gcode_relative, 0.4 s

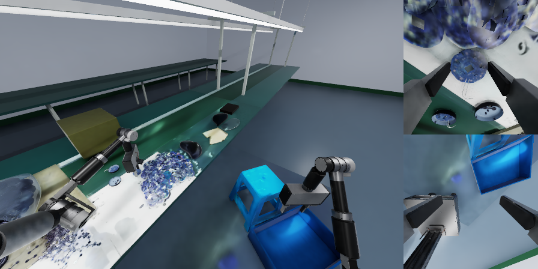R 452 -412 55, -2 -1 -100, 0 -100 1, 82. L 705 408 18, -1 1 -100, -98 -20 1, 52. Base. Camera 138 -1 700, 82 0 -58, 0 -100 0

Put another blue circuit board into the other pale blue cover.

T2 G91 G1 X-38.9 Y63.2 Z29.7 A-0.2 B-0.7 C0.2 S29.1
M100 (base) 0.0 -0.1 -0.1
